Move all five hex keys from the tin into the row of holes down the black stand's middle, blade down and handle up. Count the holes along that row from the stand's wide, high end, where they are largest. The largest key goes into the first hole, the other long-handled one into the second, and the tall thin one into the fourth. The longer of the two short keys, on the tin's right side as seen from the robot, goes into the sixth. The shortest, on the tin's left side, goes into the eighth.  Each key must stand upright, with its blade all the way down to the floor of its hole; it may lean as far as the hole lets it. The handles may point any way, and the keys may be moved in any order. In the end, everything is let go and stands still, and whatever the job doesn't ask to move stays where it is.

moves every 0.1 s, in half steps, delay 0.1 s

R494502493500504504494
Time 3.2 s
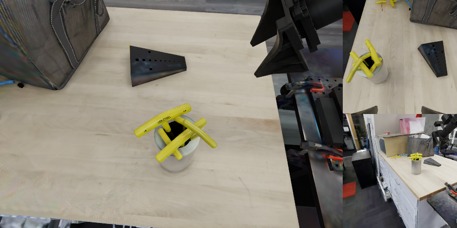C563 R539574316428570505508501600074

R490504484501506507494
R482514467503516517482
R479530451503524521487
R474552433505538527477
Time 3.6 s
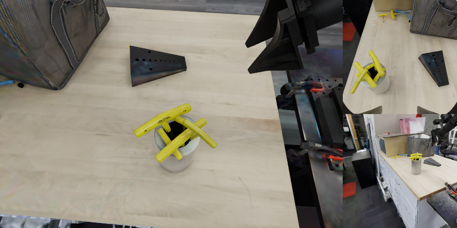C563 R534570311420560507509501600052

R468564430505550531490
R463570432507560536484
R461580442509566537500
R467592461512568532495
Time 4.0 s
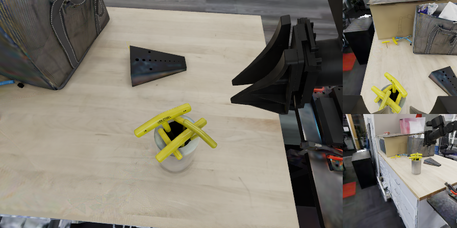C563 R523570293408534519523507597029

R475592473514564526505
R486582496516556518500
R495576506516546512500
R505566518516534503500
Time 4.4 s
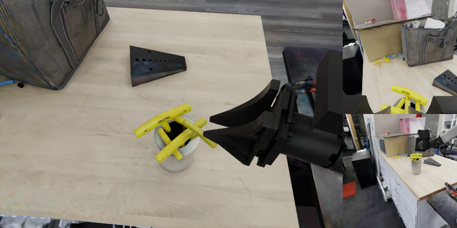C563 R514577282410513542544516588029

R512562521517522492500
R515556520517514488500
R514550513515508487500
R516550509514504484500
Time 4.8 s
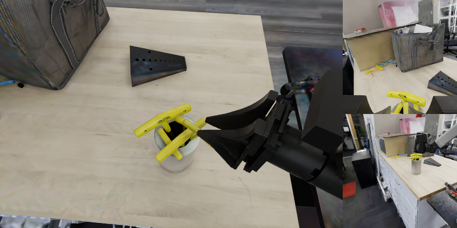C563 R513579284415507552553517583029

R515552507514502484500
R513550506511502485500
R513550506511502485500
R511542505510502487500
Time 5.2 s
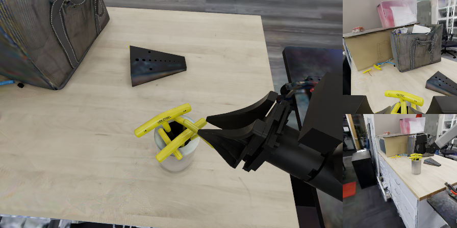C563 R514582285416508554554514583029

R508528502506500492500
R504512500
hold
hold
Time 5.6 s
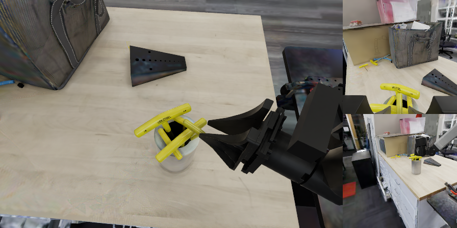C563 R515585285416509554555510583029

hold
R498508499501500498500
R496514498503498499500
R492520498
R491520500
R488518501
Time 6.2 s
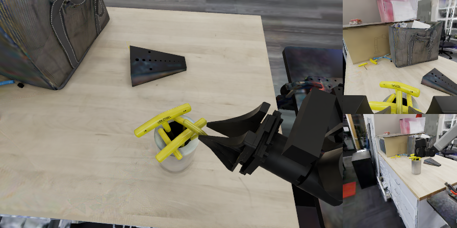C563 R514588285416509554555508583029

R488514503
R487510505
R487510505
R485510504
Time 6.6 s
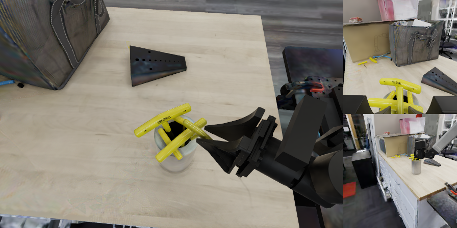C563 R514590285416509554554507584029

R486508507
R488506508
R490502508
R490498507
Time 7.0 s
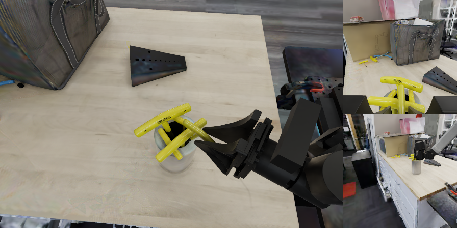C563 R513592284416509553554507584029

R490498507
R490498507
R491500505
R495500502
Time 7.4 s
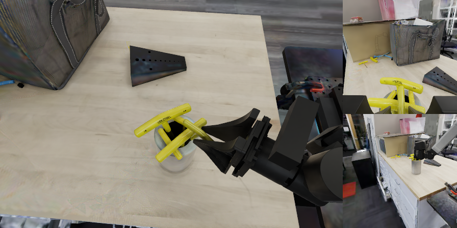C563 R512592285416509553554508584029

hold
hold
hold
hold
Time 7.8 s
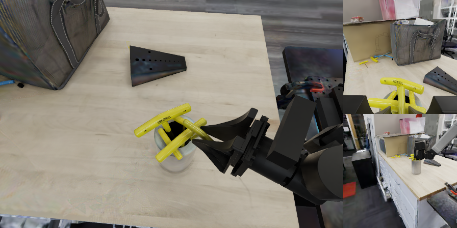C563 R512592285415509553553508584029

R499498502500500500471
R499498502500500500471
R500498500500500500485
R500498500500500500491
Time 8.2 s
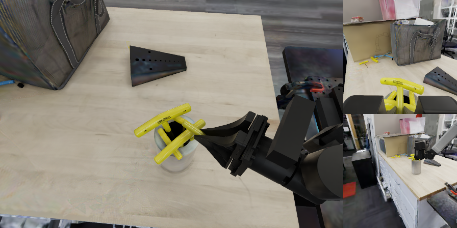C563 R512592285415509552553508584009

R500498500500500500491
R500498500500500500491
R503492499
R503486499
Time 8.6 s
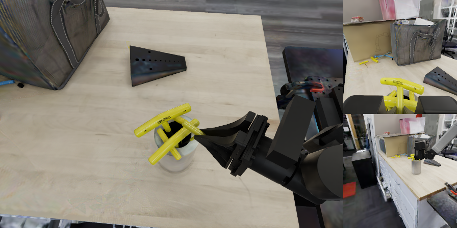C563 R512592285415509552553508584009

R509466495
R515446491
R524410487
R529376485496502509491
R535340477491500514491
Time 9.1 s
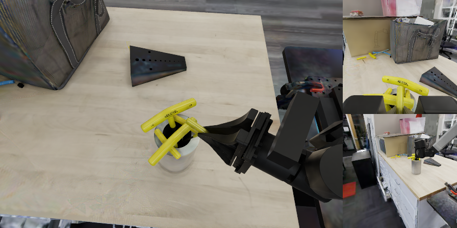C563 R514589286416513552553500585010

R539322472490500517490
R540312476487502518490
R538312480486504516490
R539312483484504515490
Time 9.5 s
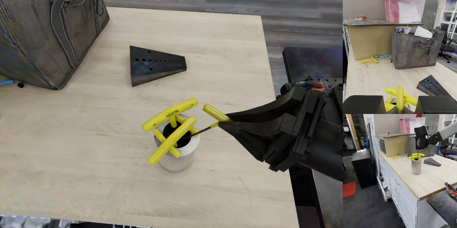C563 R519569282415514551551496586010

R538312484482504516490
R532320493479504517490
R528330502476502518490
R508364526478502514490
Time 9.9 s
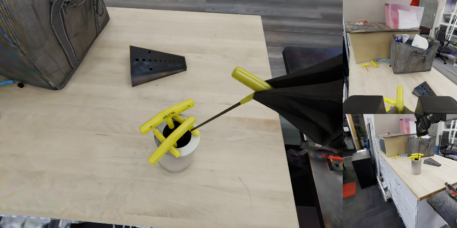C563 R524545281416517551551494586010

R491398544481500509490
R463444571484498501490
R445472591488496497490
R438500597491490491490
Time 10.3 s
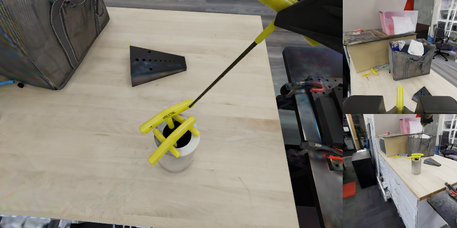C563 R521530294418520553555503584010

R437508594493484490490
R438522586493480492490
R441540581495480491490
R447568577497480488490
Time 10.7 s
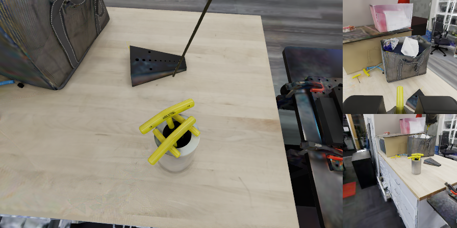C563 R512532312418524552555504583010

R450588576499480484490
R449596578497480483490
R449596578496480485490
R449594578498480486490
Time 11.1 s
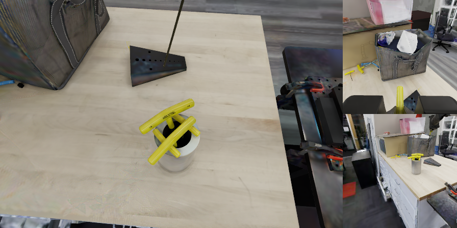C563 R505544330418530549552503585010

R451592577497482488490
R452590575497482488490
R453590578495482487490
R456582572496484489490
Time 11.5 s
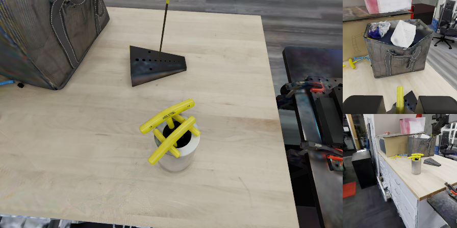C563 R497559347418536545549502587010

R457572568497486492490
R458548558499486497490
R460526554501488503490
R462502544501490507490
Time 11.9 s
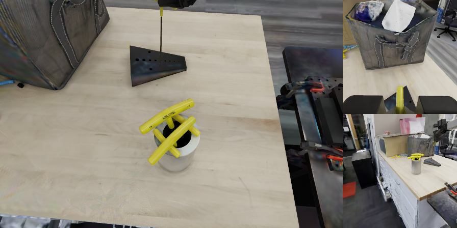C563 R493576360420544541546501589010

R465490537502492510490
R471482524502494510490
R475480515503496508490
R480476506503496508490
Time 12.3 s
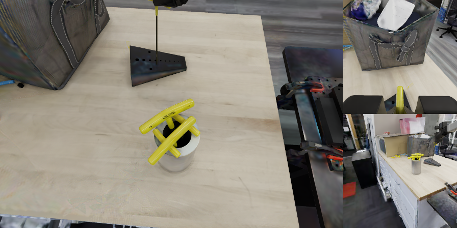C563 R490580367419544539544501590010

R483472503503496508490
R485472504503498508490
R485472504503498508490
R485472504503500508490
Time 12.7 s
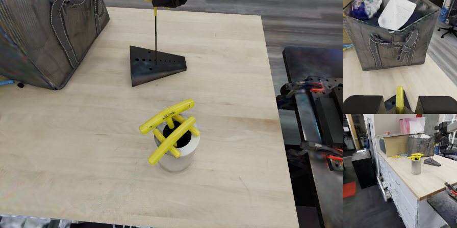C563 R489581367419544538543501590010

R486472502503500508490
R490476502502500505490
R496486500
R498496499
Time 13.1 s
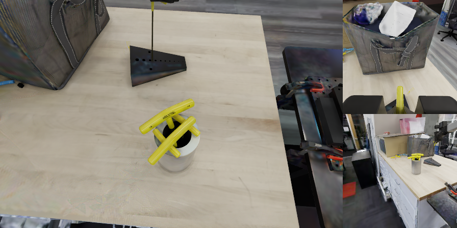C563 R488577368417541539543502590010

R501504498
R501504498
R501504498
R501504498
R501504498
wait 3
R503506503
R505508509499502497490
R507510514
R507512519499504497490
R507508519
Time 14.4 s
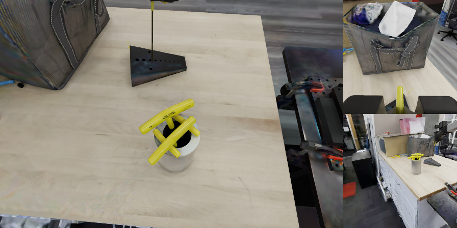C563 R488578368418542539543502590010

R508506517
R508506517500504500490
R507506514
R507508514
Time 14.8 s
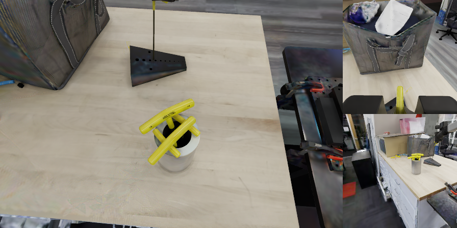C563 R489579370419542540544502590010

R505514513499502497490
R504514511
R503510508
R504504506
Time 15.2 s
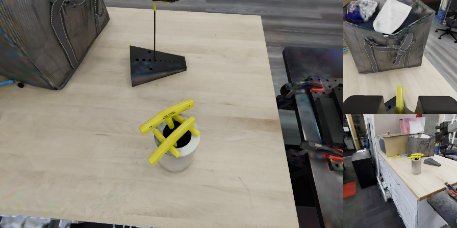C563 R489580371419543540545501589010

R504500506
R504500506
R504500506
R504500506
hold
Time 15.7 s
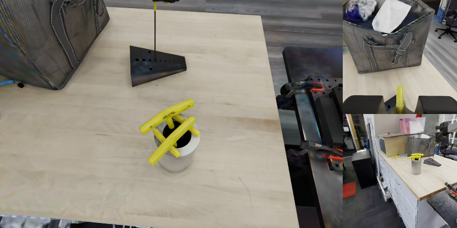C563 R489580372419543540545501589010

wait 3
R500506500
R500512500499500497490
R499518502
R499518502
R499522502
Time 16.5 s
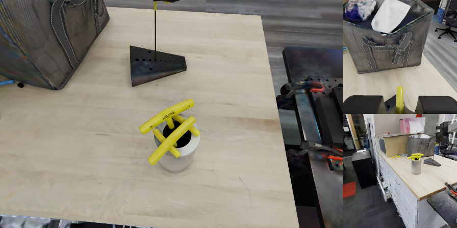C563 R489581372420544540545502589010

R499526502498502495490
R499526502
R499530502
R499528502498500495490
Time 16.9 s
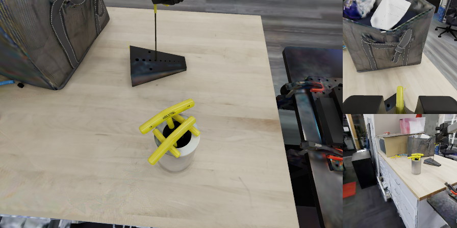C563 R489583372420545540545501589010

R499524502
R499522502
R499516502
R501512503
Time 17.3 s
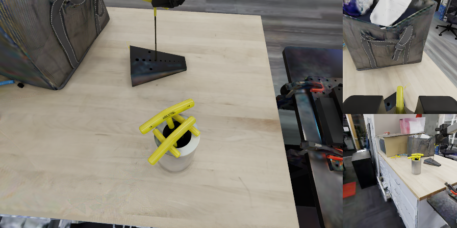C563 R489585372420546539545502589010

R501510503
R497514503
R492518503500498496490
R492514503
R489508504
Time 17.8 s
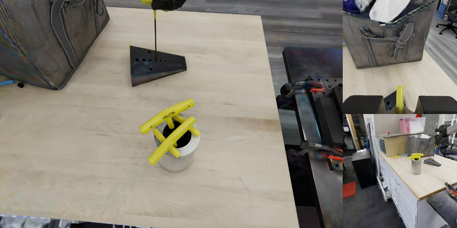C563 R488587372421548539545501589010

R488500503500496500490
R488494503
R490494502
R490496502502496501490
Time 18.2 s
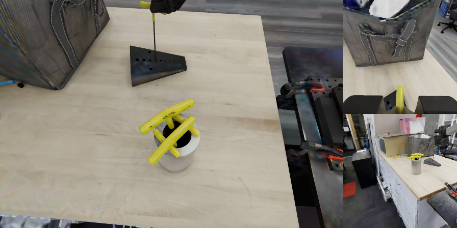C563 R487589373421549538543501590010

R493498501
R493496501
R495498502
R495496502
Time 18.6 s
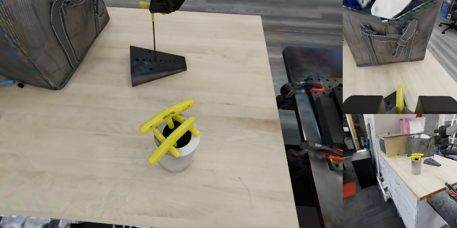C563 R487589372421548537542501591010

R495498502
R495498502
R497498503
R499498502
R499498502
hold
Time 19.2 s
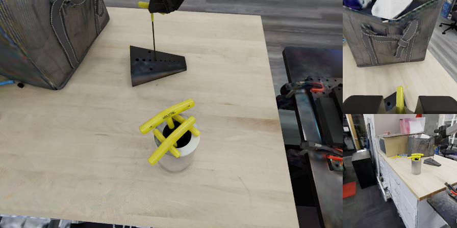C563 R486589372420548536542501591010

hold
R499498502500502500514
R499498502500502500510
R500498500500500500509
R503498499500500500495
hold
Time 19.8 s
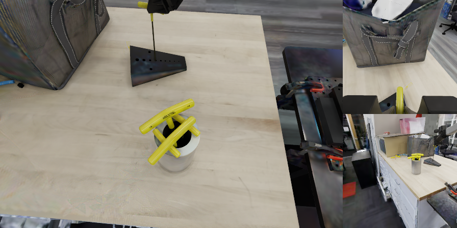C563 R486589373420548536542501591017

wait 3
R505494498
R506488496
R513472491
R518456484
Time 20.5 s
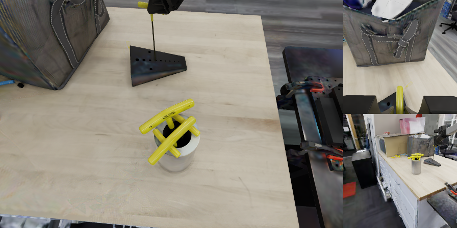C563 R486589372421549536542501591018

R524438463497492505505
R525420441497484512505
R525420402494470517508
R526442371490460517505
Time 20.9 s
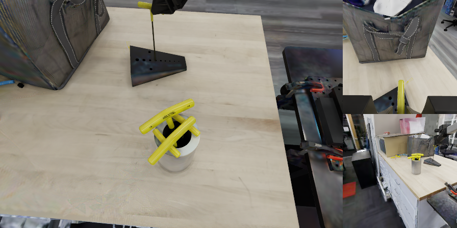C563 R490586370420551533540502592023

R520476337484448517509
R515500311480438515506
R517510301478434514506
R519508302478432514500
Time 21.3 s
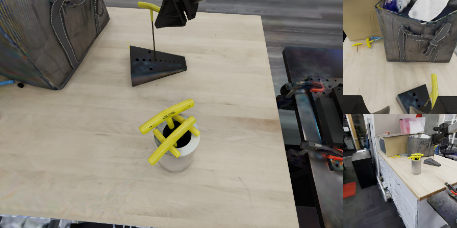C563 R492584346411544507513511598034

R522502303477432516500
R526496305475432517500
R531502318476436513500
R533506332477438511500
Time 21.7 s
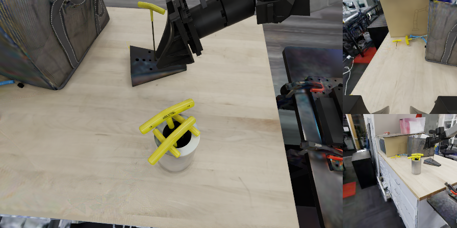C563 R493587322410537477484519597034

R531508365481450509500
R528512392482458505500
R525520426485472500500
R522528448489480495500
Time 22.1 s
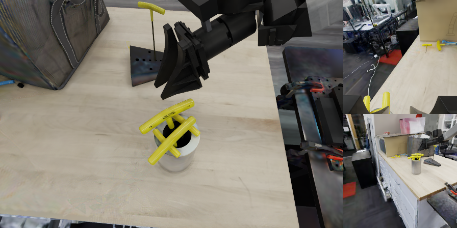C563 R494585305415527454460523589034

R519534463491488491500
R517534468493492490500
R517530473493492490500
R516526474494494493500
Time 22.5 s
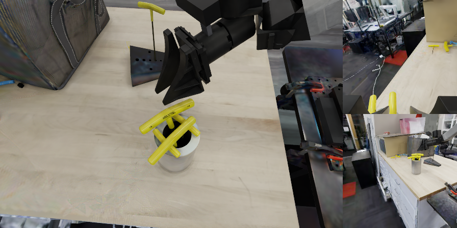C563 R495586302417525450456524586034

R515526476494494493500
R515526478495494491500
R512520479494496493500
R506512487497498497500
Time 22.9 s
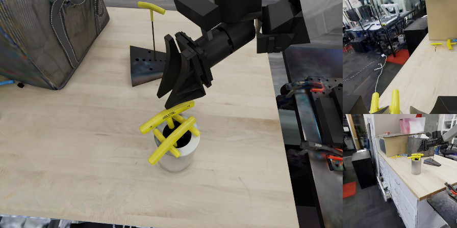C563 R496588300418526448455526585034

R505508494
hold
hold
hold
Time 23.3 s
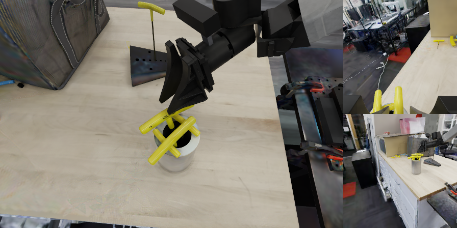C563 R497590299419527447454528584034

hold
R500504496
R500508491497498501500
R501518489
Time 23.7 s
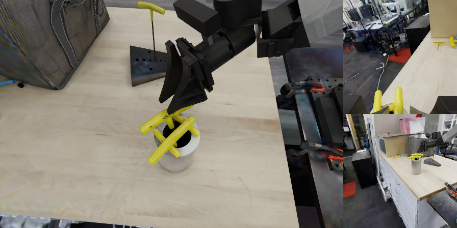C563 R497589299419526447454528584034

R501524489
R502528490
R502524492
R500516496
